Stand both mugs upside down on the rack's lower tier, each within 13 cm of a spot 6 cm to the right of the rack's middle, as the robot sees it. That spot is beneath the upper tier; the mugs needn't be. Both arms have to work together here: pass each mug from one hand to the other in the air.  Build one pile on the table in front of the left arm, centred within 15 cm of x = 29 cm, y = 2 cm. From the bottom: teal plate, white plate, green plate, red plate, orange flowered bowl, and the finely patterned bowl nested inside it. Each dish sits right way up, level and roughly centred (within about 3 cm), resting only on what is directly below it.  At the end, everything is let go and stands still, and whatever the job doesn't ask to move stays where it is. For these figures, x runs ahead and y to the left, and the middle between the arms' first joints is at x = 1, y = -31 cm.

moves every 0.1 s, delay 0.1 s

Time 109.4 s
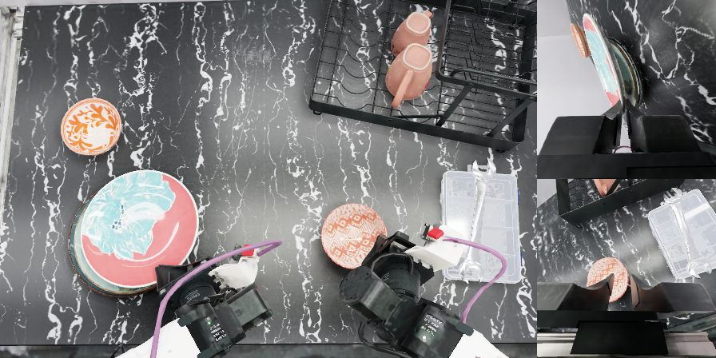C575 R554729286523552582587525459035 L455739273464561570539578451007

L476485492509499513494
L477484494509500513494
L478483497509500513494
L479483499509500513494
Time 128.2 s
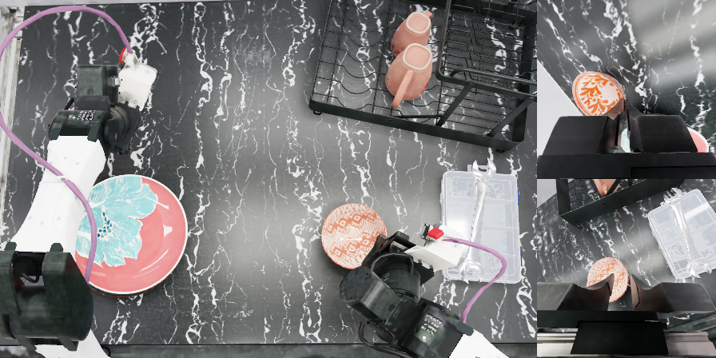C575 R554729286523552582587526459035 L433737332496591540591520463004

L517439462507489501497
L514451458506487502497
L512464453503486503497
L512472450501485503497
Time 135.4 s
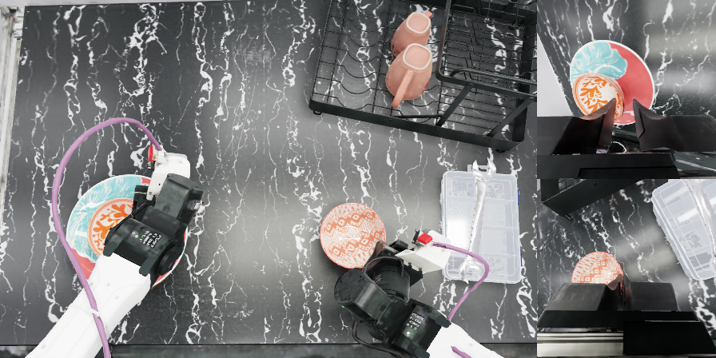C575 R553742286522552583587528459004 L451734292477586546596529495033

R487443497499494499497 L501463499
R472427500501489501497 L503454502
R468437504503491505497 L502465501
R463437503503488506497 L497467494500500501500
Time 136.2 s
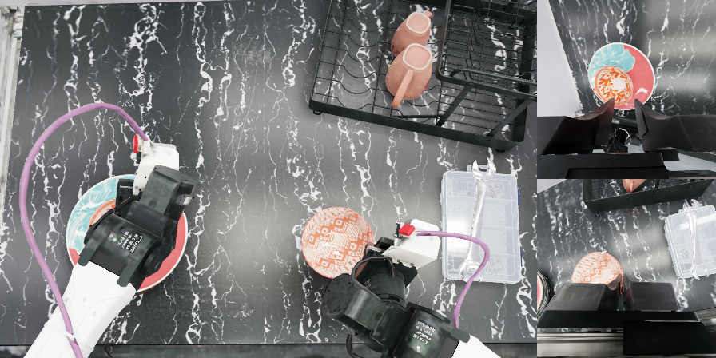C575 R540715284507554584595522478004 L448714289477584549596528499058

R453449504501485505497 L468456474511493502500
R440445505501482505497 L460451468513491502500
R449451506503485508497 L467460476511492502500
R452456507503487509497 L470464479510493503500
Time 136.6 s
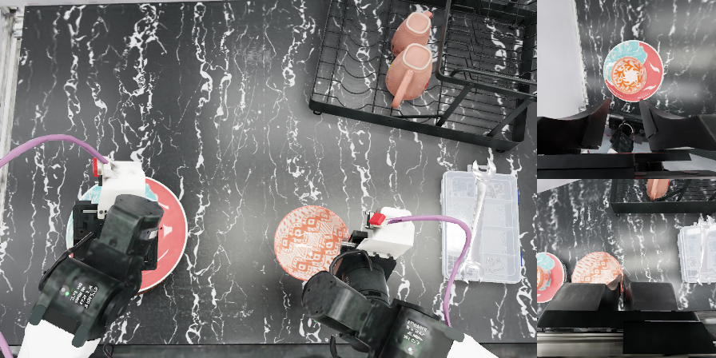C575 R527706284497557582598518491004 L439701280474577559596526508059

R456462508503488508497 L475470483507494503500
R448459510503487509497 L473470482507493503500
R452460509504488511497 L477474486505494503500
R450459509504488512497 L476469483508495503500
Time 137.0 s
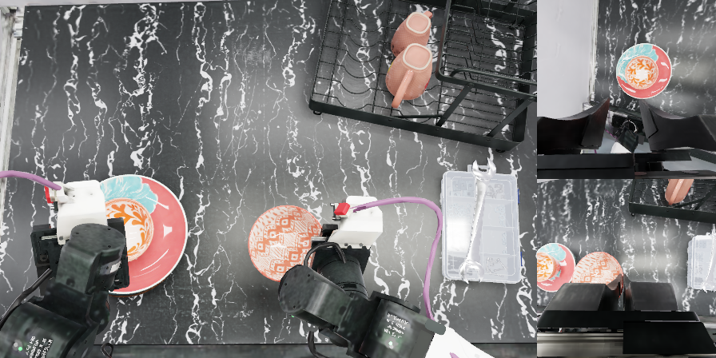C575 R518704285491559580599515501004 L432694275470572563595525517059

R447459510504487513497 L475467482508495503500
R438456513504486513497 L472465480509495504500
R446459511504488514497 L476471484507496504500
R445457510505487514497 L485481491503499504500
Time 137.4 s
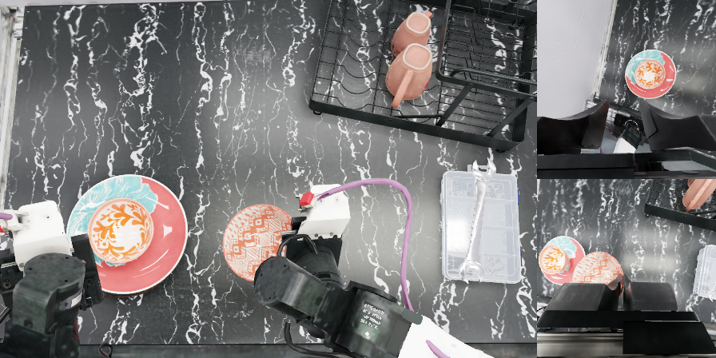C575 R508702287483561577598514511004 L425684269466565568594521527059

R443455510505486515497 L493490498500501504500
R436451512505484515497 L498496504497502504500
R444454510505487515497 L499497505497502503500
R444454509505487515497 L499496505498502503500
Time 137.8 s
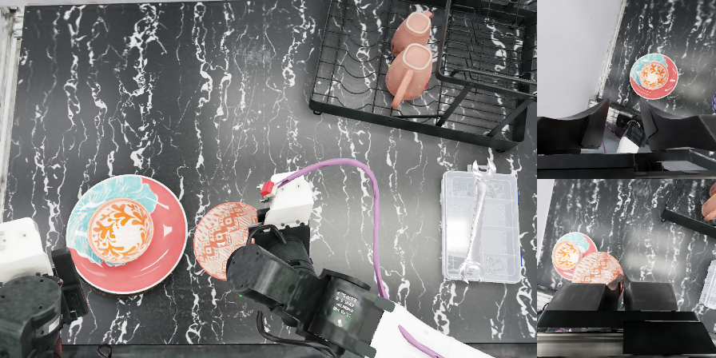C575 R496699289474562574597515521004 L423683267465563569594522528059

R444454509504486515497 L499496505498502503500
R437450510504485515497 L500496504
R448454508504487514497 L500497502
R450458507504487513497 L500498501
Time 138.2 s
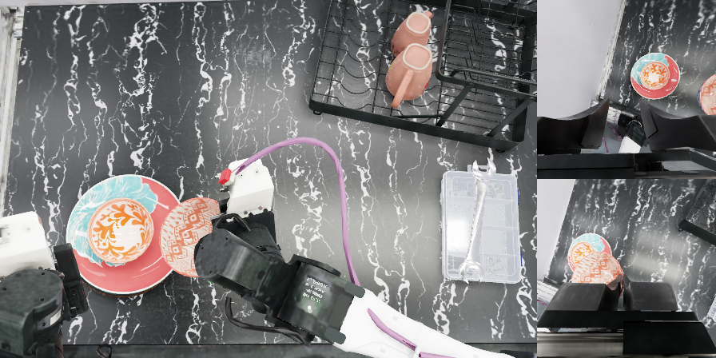C575 R482696291465562570593517532004 L423682268465564569594524526059

R450460506503486512497
R443457508503485513497
R440464510503485513497
R443472511503485512497
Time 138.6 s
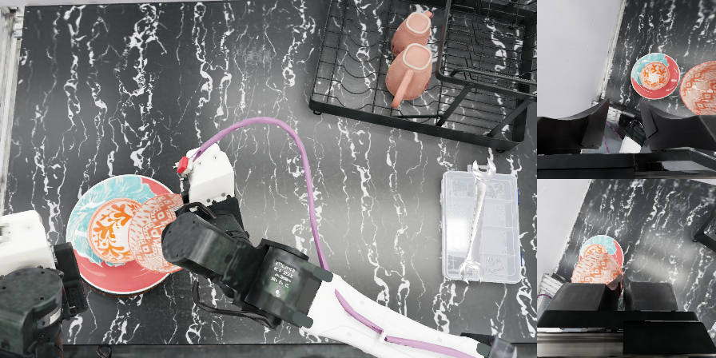C575 R470694294457562565589518541004 L423682268465563569594525526059

R451477509503487512497
R455484511503489512497
R458489513504491513497
R458488515504492514497
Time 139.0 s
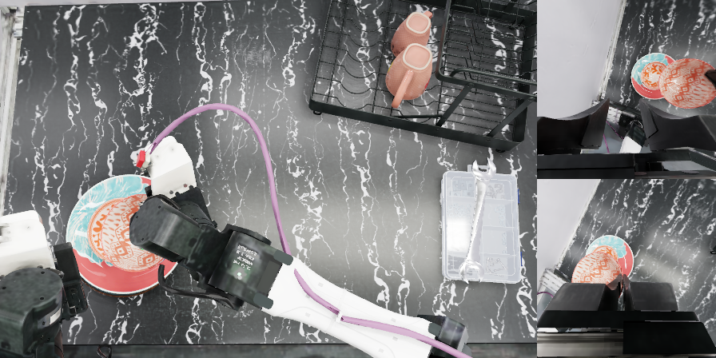C575 R460701295453565560586517548004 L423682268464563569593525526059

R463477514505494516497
R464471515506495518497
R467465516507496519497
R467462517507497520497
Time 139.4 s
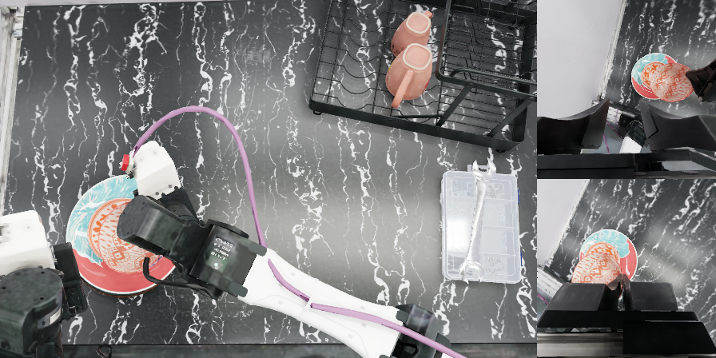C575 R455711296453568556584516552004 L423682268464563569593525526059

R468464518507497519497
R470465517507497518497
R473463517507497518497
R474460517507498518497
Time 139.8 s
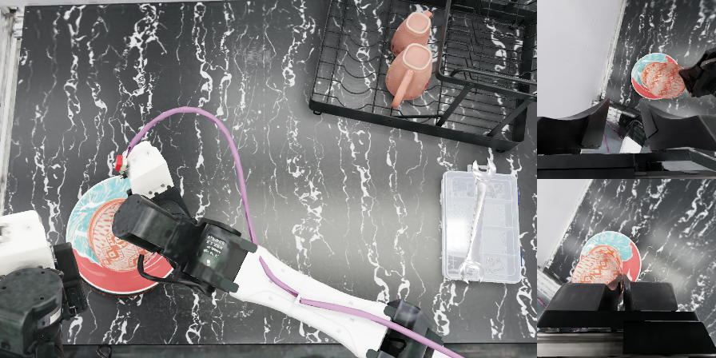C575 R452716297451568555583516554004 L423682268464563569593525526059

R474458517507498519497
R474459517506498518497
R475460517506498518497
R476458516506498518497
